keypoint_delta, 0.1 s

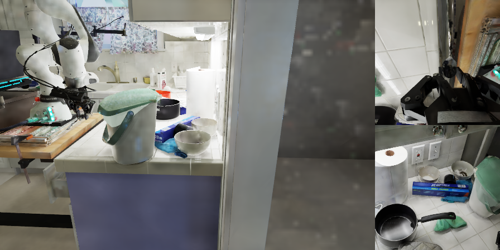R -489 307 1041, -11 94 32, -98 -16 11, 33. Camera 396, 0 32 95, 100 0 0

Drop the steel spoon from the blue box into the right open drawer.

R486546474466490516530500508
